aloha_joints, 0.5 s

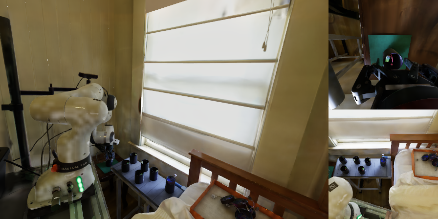R joints 63 80 0 -81 -2 160 53, 267 557 -218, 0 0 -100, -25 97 0, 86. Camera -13 -613 556, 59 78 -22, 81 -58 7
[1.107, 1.401, -0.004, -1.411, -0.043, 2.795, 0.925, 0.97]

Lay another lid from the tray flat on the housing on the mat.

[1.108, 1.389, -0.006, -1.425, -0.051, 2.796, 0.927, 0.97]
